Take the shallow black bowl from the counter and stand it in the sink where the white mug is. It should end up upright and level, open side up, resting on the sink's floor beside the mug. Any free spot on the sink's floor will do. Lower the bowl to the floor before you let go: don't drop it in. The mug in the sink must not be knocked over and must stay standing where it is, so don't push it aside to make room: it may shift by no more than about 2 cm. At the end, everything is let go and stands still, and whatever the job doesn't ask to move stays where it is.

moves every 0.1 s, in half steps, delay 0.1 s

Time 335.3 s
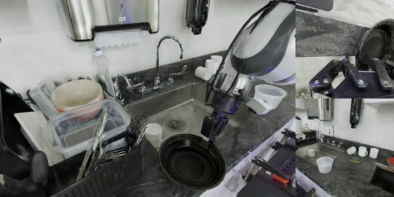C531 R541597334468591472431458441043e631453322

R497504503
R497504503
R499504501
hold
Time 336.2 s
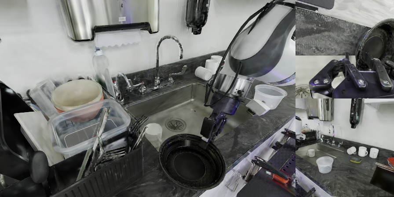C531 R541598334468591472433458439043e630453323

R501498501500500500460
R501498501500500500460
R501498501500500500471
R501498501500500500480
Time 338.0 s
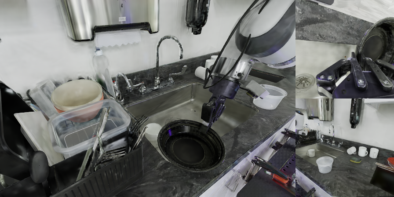C531 R540586340466590473434457438012e639451320

R521488493497500494490
R517496492497500494490
R514496495497500494490
R510494496
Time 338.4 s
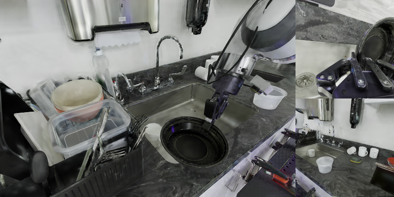C531 R542585340466590473434457439012e642451319

R507492499
R503492500
R501496499
hold
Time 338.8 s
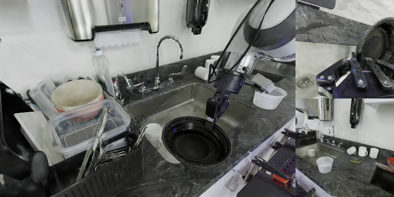C531 R543584340468590472433457439012e644451318

hold
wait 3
R508504528
R519506557
R529506581
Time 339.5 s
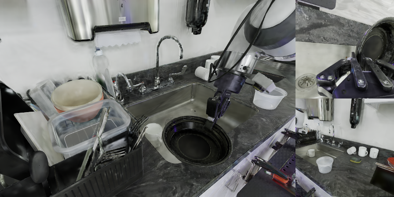C531 R544584341468590472433457439012e644451318

R525506568
R524508574
R523508575
R524508588
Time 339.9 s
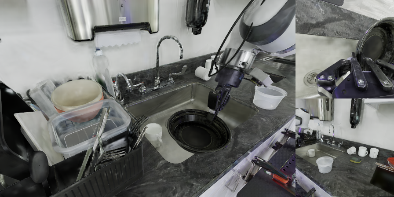C531 R549584351468591473432458440012e645450320

R516508571
R513510577
R514512581
R517514592
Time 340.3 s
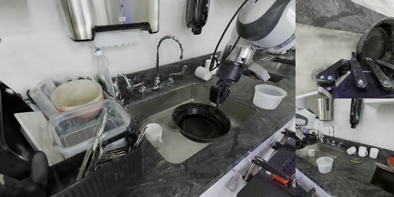C531 R553584362467591473432458440012e645451322

R512514575
R513516579
R514518584
R519520594
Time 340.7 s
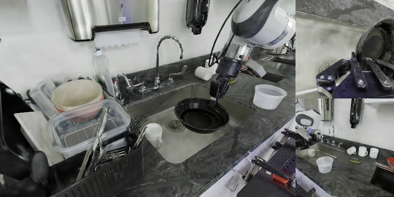C531 R557585372467591473432458441012e643451326

R513518577
R512536572
R509554569
R510570571
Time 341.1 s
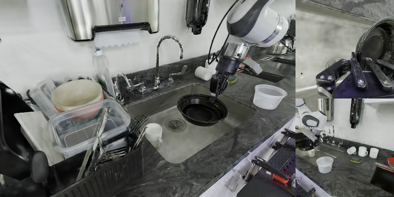C531 R561587382467591473432458441012e640452330

R505588559
R497602548
R488612537
R484618529
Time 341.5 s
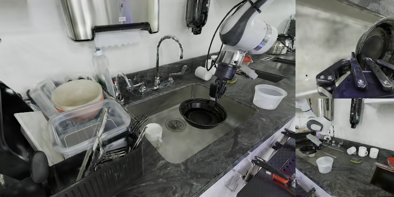C531 R565597388469591471432458440012e633455338

R483620525
R480620522
R481616521
R483606522
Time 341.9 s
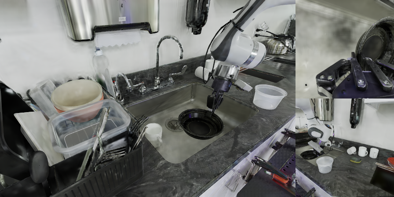C531 R565610388469590470432457440012e624460345

R484594521
R484580521
R484564521
R486554520
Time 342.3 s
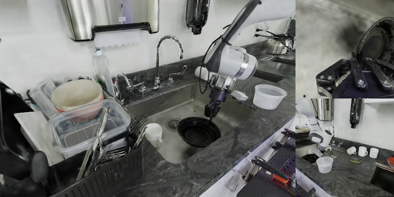C531 R564623389470590470433457440012e616467353

R487546518504502504490
R487542515504502504490
R487540515506502503490
R488540514506502503490
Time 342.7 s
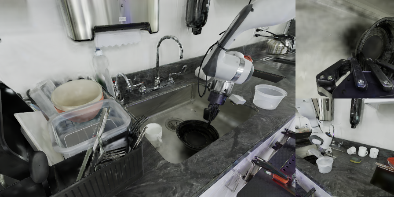C531 R564627389469590470433457440012e614470355

R488540514506500503490
R491540514
R491534514
R491528514504502504490
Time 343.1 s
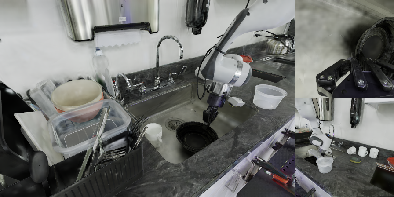C531 R564630389470591470433458439012e613472357

R491522514504502504490
R491520514504502504490
R491518514504502504490
R491518511504502504490
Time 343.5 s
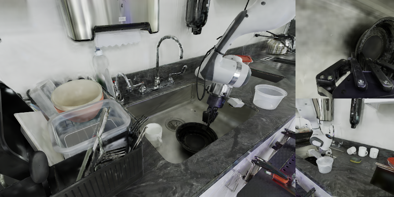C531 R564631390469590470433457440012e612473358

R493518510
R496514507
R499508504
hold
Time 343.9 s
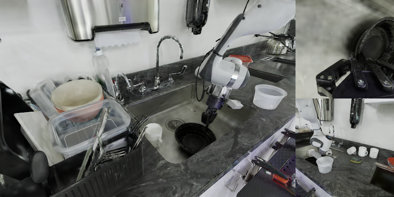C531 R563633391468590472433457440012e611474359

hold
hold
hold
R501500501501500499540
R501498501501500499540
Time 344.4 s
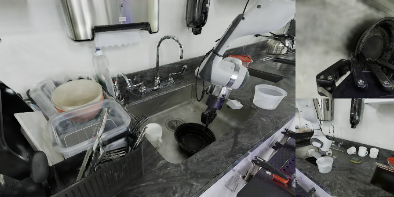C531 R563633391468590472433457440013e611475360

R503496500501500499540
R501494499500500500540
R510462504499498499540
R518432513499498499540
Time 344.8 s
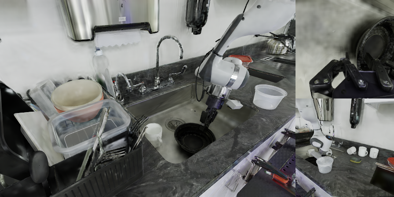C531 R563634392468591473433458439046e612474359

R522386514497498500534
R523348506497500500525
R520320489494502500516
R519356473493502498506
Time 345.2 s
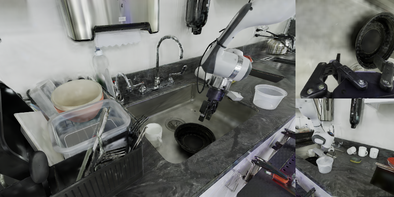C531 R564623398467591474433458438082e616469356

R519354465494500497500
R520354461493500496500
R522342462494500494500
R522376465493500496500
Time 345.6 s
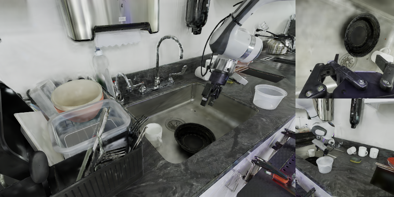C531 R563603398466591474434458438085e627459346

R525416465493500496500
R527460465494500494500
R527488468493500493500
R523496469493500493500
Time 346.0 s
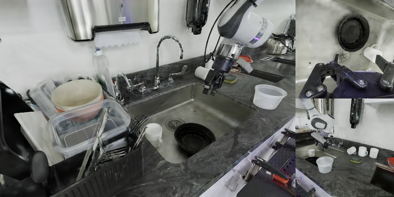C531 R563590398465590475434457438085e634455338

R522494473493500493500
R516492479494500494500
R509488486
R504488493
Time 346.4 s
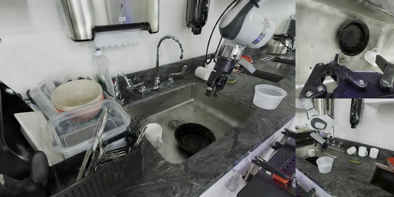C531 R565591395468590472433457439085e635454338

R501492496
hold
hold
R499504501
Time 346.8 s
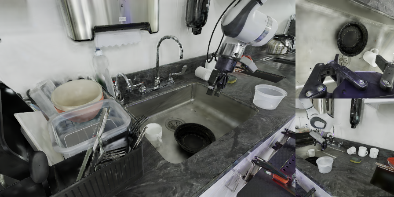C531 R566589394468590472433457439085e636454336

R500504503
R499504504
R499504504
R499504504
R499504504
R499504504
R499504504
R499504504
R499504504
R499502504
R499502504
R496500504
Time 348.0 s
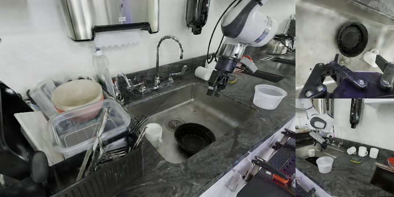C531 R566590394468590471433457440085e636454337

R497500503
hold
hold
hold
hold
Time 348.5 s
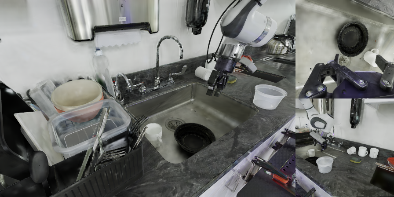C531 R566590394468590471433457440085e636454337

done
